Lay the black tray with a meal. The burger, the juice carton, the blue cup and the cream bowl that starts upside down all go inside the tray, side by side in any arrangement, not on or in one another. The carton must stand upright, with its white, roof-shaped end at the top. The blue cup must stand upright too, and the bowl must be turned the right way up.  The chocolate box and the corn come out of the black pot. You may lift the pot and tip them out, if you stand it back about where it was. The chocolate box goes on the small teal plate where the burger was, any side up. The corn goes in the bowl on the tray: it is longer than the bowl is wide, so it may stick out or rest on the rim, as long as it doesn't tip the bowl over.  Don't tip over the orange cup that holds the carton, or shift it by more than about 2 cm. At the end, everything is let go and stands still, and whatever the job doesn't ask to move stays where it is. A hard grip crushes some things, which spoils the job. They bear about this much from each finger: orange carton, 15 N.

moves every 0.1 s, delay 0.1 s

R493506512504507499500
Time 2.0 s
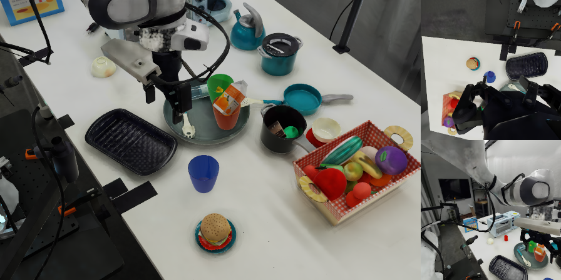C551 R474678413495598482433510573088e373565389

R486513523508514499500
R480519534511521499500
R477522539513524499500
R476522540513525499500
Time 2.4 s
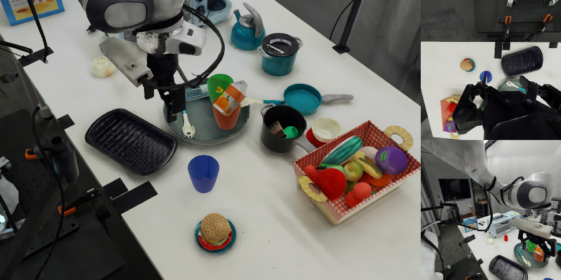C551 R471681419492599490443504582088e373565389

R475521540513525500500
R474520539513525501500
R474519539513526502500
R474518538513526503500
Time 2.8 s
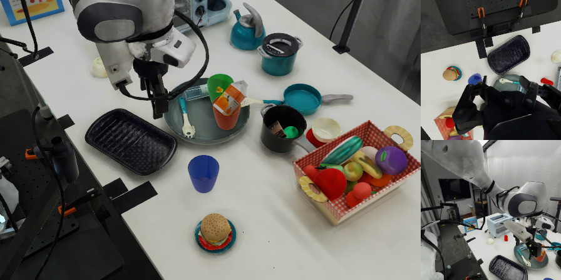C551 R463689433489599507467490594088e373565389

R475518538513526503500
R475518538513526504500
R475519538512526505500
R475519537512525507500
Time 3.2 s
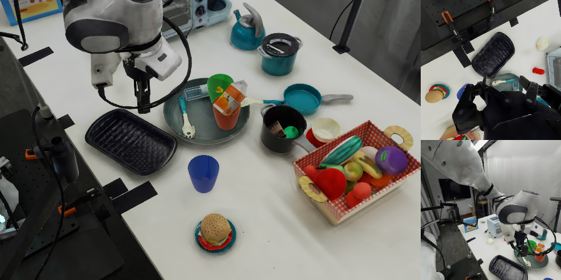C551 R456695445488597523493476597088e374565390

R476520537511525508500
R478522537511525509500
R479523537511524510500
R479523537510524511500
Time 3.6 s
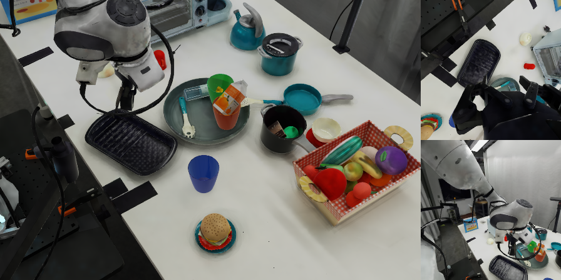C551 R448700456486591538519464592088e376565392

R479524536510523511500
R480524536510522512500
R480524535510521512500
R481524534510520513500
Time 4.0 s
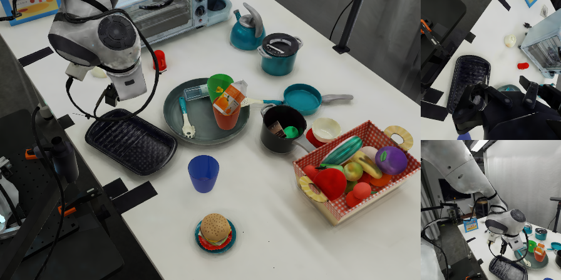C551 R440706468484584552545459579088e380566398

R482524535509519513500
R483523537510518514500
R483523540511518515500
R484523541511517516500
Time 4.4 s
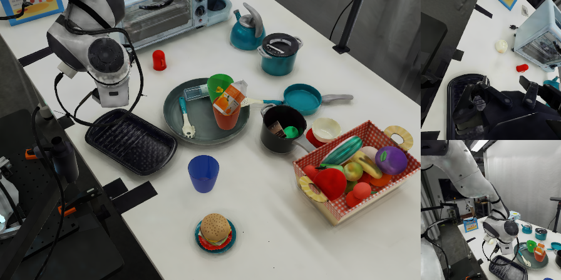C551 R432713478484575564566461563088e385568406

R485523541511517517500
R485524541511516518500
R485524541511516518500
R484525541511515519500
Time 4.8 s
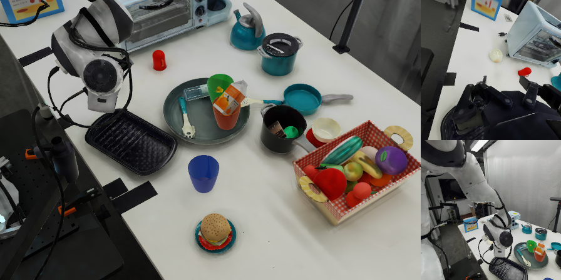C551 R426718490483564575583469546088e392572415

R484525541511514519500
R485525539510513519500
R487523535508512517500
R490519530507510516500
